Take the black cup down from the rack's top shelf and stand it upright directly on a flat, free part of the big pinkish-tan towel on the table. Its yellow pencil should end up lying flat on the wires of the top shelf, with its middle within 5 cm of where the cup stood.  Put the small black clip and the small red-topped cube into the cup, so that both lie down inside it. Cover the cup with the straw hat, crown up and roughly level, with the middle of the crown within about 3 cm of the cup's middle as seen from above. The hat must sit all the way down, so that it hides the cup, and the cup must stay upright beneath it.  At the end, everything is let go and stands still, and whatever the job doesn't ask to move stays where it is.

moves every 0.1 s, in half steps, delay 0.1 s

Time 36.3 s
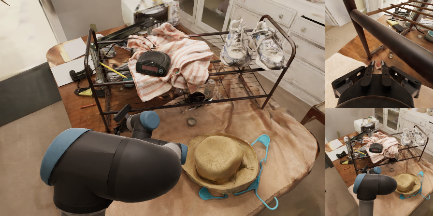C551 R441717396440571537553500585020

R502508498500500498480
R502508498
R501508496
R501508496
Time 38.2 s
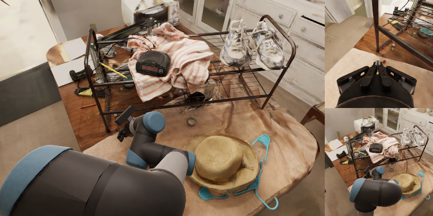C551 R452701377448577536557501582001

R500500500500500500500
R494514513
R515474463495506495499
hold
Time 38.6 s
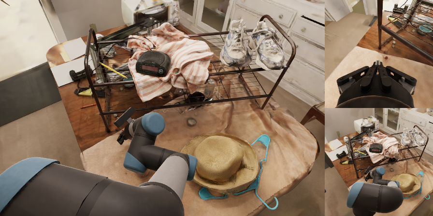C551 R453699374450579535559501581001

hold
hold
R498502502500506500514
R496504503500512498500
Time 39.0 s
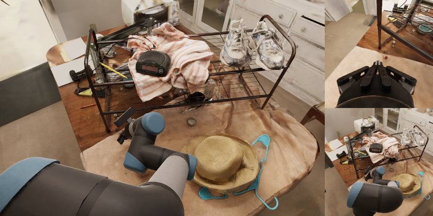C551 R453699375450579535559501581001

R495508507495526497509
R493514507493534497500
R492520511491548495507
R490526512491556493511
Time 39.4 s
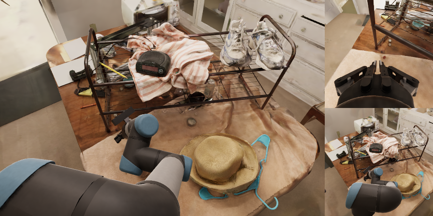C551 R452700376458581542572501570010

R490526512489562494522
R489528510489560494511
R491524507491552495517
R491522509493544495507
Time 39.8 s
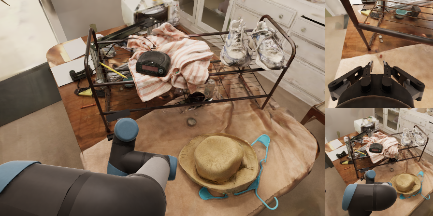C551 R451704379478585549592501539032

R493514507495530497510
R495512505496522499500
R498508502498510498500
R498506500
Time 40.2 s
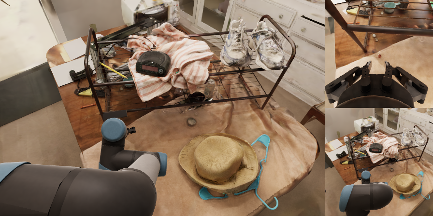C551 R450706380489586549598500521042

hold
hold
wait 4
R499506506500508500500
R498510512500516500500
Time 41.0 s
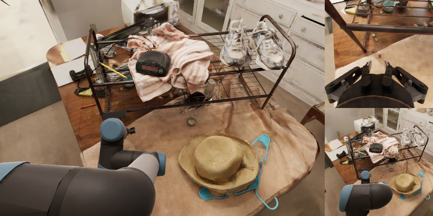C551 R450707380491587549598500520042

R493516523500530500500
R492520529500540500500
R492520529500538502500
R494520525500532502500
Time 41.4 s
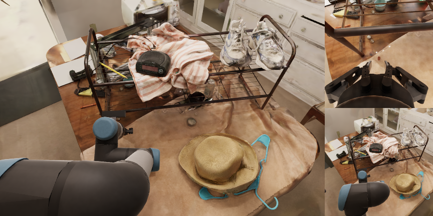C551 R449710384500587550600500501042

R497520519500518500500
R498522516500512500500
R502522514
R500522514
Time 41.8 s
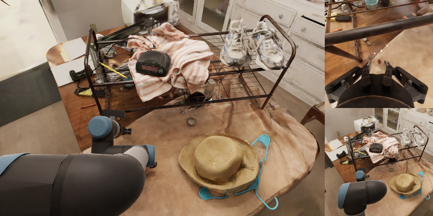C551 R448713387506587550599500489042

R502522514
R502522514
R501514508
R501506504
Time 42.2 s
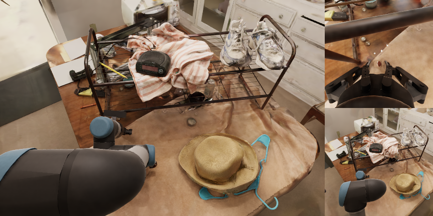C551 R448717390506587550599500488042

R502500500500500500460
R502500500500500500460
R500500500500500500460
R500500500500500500473
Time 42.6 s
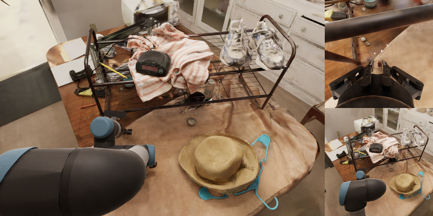C551 R448717390506587550599500488024

R500500500500500500478
R502500500500500500478
R501482492500500500478
R500464484
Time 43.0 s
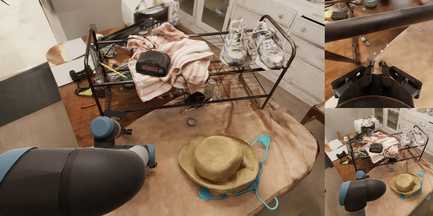C551 R448717390506587550599500488022

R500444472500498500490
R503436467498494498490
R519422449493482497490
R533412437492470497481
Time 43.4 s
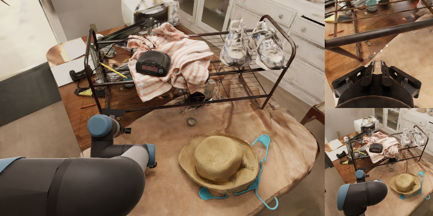C551 R448710386505587549599500490019

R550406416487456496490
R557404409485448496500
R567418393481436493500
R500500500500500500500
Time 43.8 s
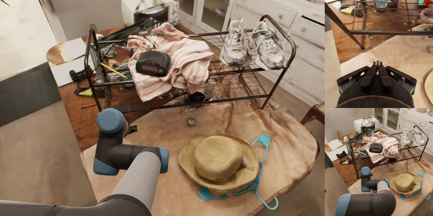C551 R458692371495591541598497519001

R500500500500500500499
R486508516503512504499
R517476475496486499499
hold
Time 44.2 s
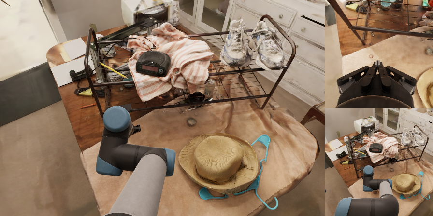C551 R459690369493592540597497523001

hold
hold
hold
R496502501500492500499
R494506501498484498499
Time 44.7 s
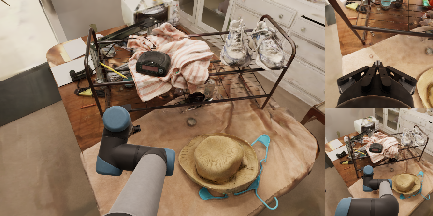C551 R459690369493592539597497524001

R490512503495468497514
R491518505493458495505
R487526508493440493512
R483532511491432491500
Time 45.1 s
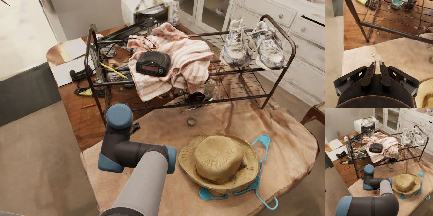C551 R457693369487593535590496544009

R481538511489422492514
R481538511488418490509
R481538511489418492515
R481536511489422492508
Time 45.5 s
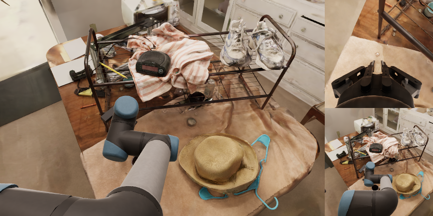C551 R454698370480595522564496577020

R483532509491436493511
R485526506493446493505
R491518505495462495506
R495514505495472497500
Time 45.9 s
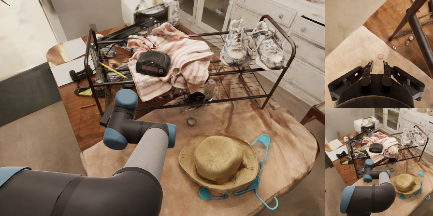C551 R451704372479597506523499597032

R498508502498486498500
R498504500
hold
hold
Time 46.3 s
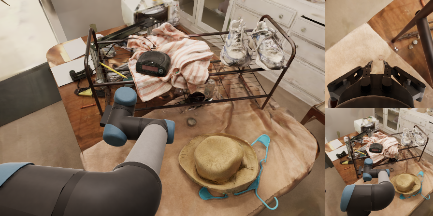C551 R451705372479598503514500599034

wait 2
R493516507
R488532514
R484542516500502500500
R486538514
R487532510
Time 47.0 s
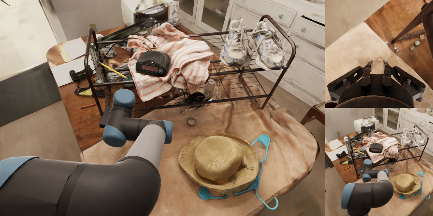C551 R449710374479598503514500599034

R491526509
R495524505
R495524505
R494524503
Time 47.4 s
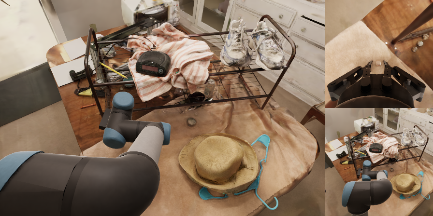C551 R447715375479598503514500599034

R494524503
R498514502
R498508500
R500502500500502500466
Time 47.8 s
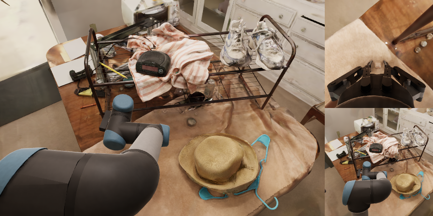C551 R446719376479598503514500599034

R500502500500502500466
R500502500500500500467
R500502500500500500481
R500500500500500500483
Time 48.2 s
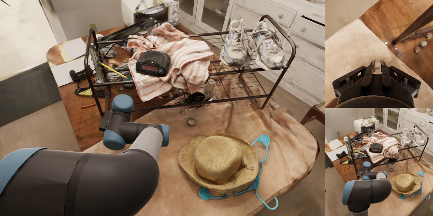C551 R446719376479598503515500599017

R500500500500502500483
R500500500500500500483
R501484494
R501468490
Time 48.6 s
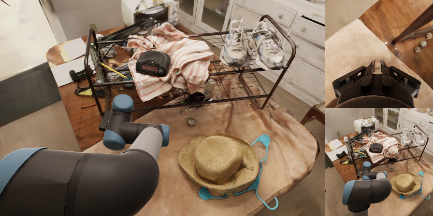C551 R446719376479598503515500599017

R502450484
R504444483
R509434477
R514426472
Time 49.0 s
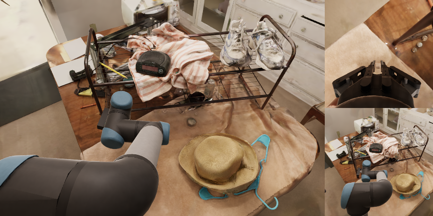C551 R446711373479598503515500599017

R523418464
R529414461
R540416454500504498490
R545424449499506494490
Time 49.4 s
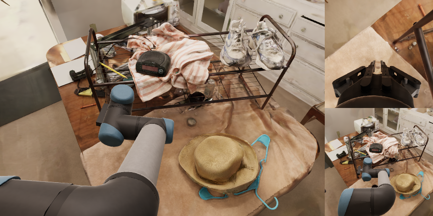C551 R449699368479598503515500599017

R556440441499512490490
R563450436498516486490
R569466431498518486490
R571472431496516486490
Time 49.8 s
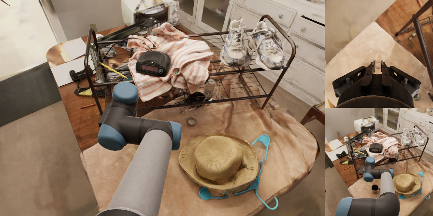C551 R459688359485599503521500598017

R567488434497510492490
R563496434499506494490
R550504444
R540504456
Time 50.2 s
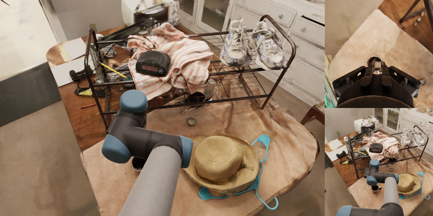C551 R472685346491600502528500596017

R521502479
R509500491
hold
R502496500
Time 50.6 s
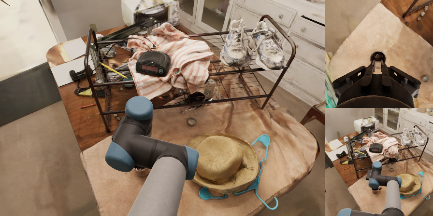C551 R476686342492600502528500596017

R500496500
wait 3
R496518501
R490538501
R490556501
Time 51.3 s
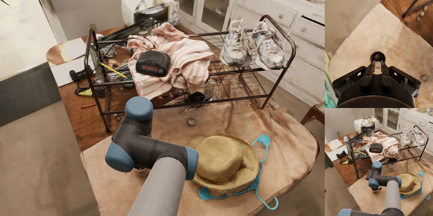C551 R476686342492600503528500596017

R492560501
R498554498
R498546498
R498536498
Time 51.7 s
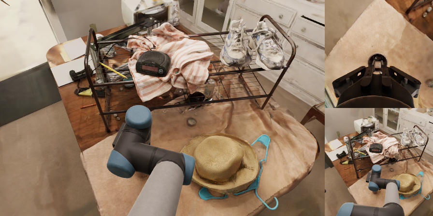C551 R474696342492600503528499596017

R498532500
R498520498
R498512498
R498506498498500500514
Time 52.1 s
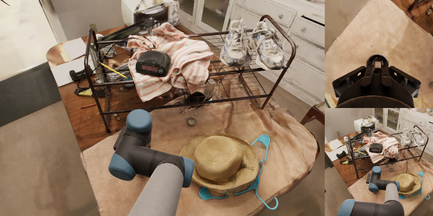C551 R474701342492600503528499596017

R498506498498500500507
R498504498498500500507
hold
hold
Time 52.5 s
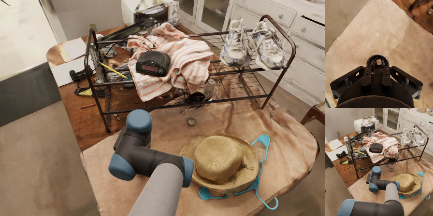C551 R474701342492600502528500596024

hold
hold
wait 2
R502482502
R502462502
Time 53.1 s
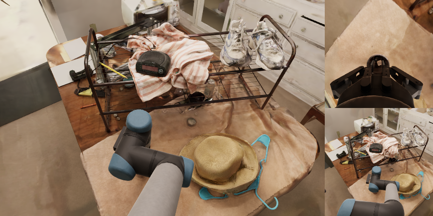C551 R474701342492600502528501596024

R502436502
R502424500
R518420495
R533424489502502500500
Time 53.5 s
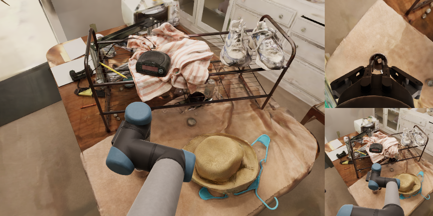C551 R474691342492600501528501596024

R571444474504502497500
R598460464503502493500
R624476452503502493504
R628482449503504493500
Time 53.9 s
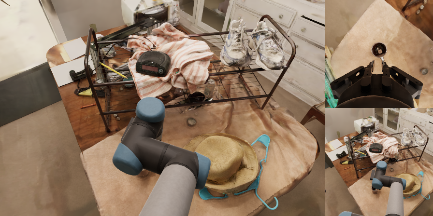C551 R487682337494600503529499596024

R631488445503504493506
R631490445501504492500
R626498447501502494500
R616508451501502496500
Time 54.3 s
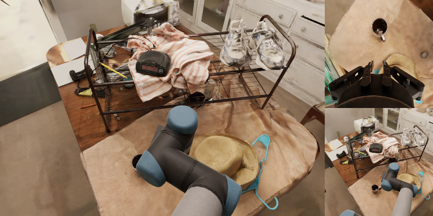C551 R508680329497600504531497595030

R607522454
R601528457501502496500
R595536458
R589538461
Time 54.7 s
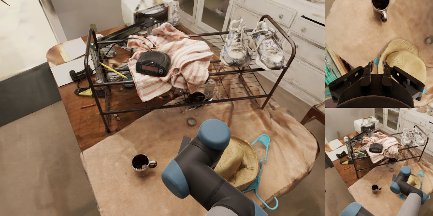C551 R530683320500600505532496595030

R570532468
R553526476500500498500
R525514488
R511508494
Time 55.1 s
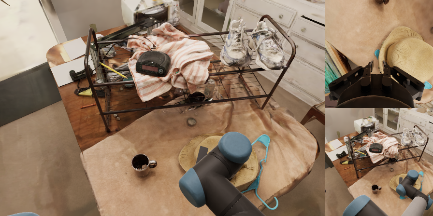C551 R542688315501600505532495594030

hold
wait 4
R506518501502496500500
R512536502502492500500
R514546502500492500500
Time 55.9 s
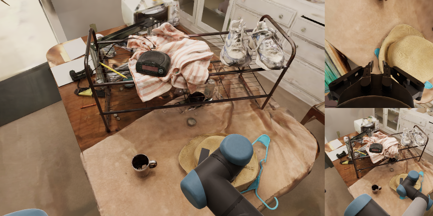C551 R543691314502600505531495595030

R510542501
R504540501
R502540502
R500538502
